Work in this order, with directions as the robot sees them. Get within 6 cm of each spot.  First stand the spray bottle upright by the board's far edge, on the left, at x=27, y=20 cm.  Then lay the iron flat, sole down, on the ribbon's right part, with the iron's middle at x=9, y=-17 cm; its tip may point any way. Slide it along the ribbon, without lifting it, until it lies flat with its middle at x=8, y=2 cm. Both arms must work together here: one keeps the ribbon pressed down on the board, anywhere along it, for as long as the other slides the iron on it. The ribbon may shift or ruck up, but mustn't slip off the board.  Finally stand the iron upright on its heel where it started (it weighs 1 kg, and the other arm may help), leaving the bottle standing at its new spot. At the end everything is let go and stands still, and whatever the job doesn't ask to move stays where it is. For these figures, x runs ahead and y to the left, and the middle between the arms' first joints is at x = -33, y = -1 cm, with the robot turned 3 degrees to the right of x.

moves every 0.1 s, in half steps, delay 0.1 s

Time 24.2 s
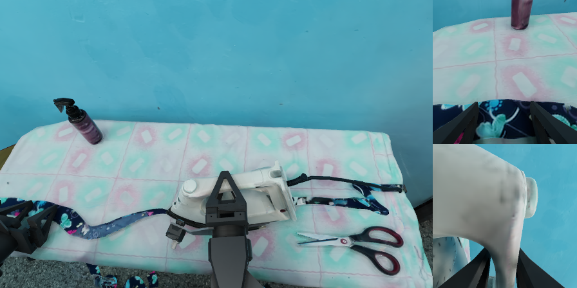C558 R497610302496500600495400500026e562607208 L392638299516548586598501481061e372616181

R395502489498488502490 L504508498
R395500487500488502490 L504508500
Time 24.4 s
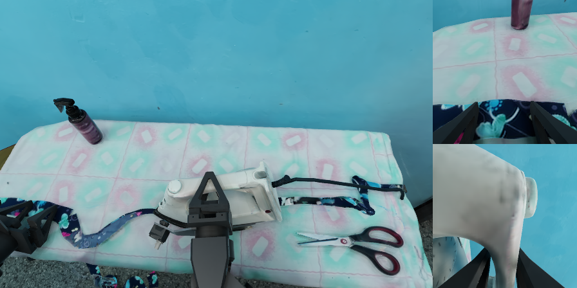C558 R490610302496500600496400500026e557610210 L392638299516548586598501481061e372616181

R395500487500490504490 L504508498
R397500489498490502490 L504508498
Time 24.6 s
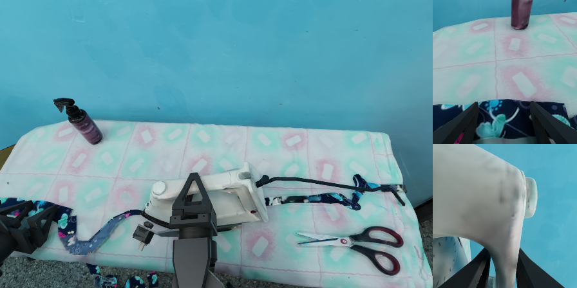C558 R483610302495500600496400500026e552612212 L392638299516548586598501481061e372616181

R423500491498490502490 L504508498
R429500489500490502490 L502508498
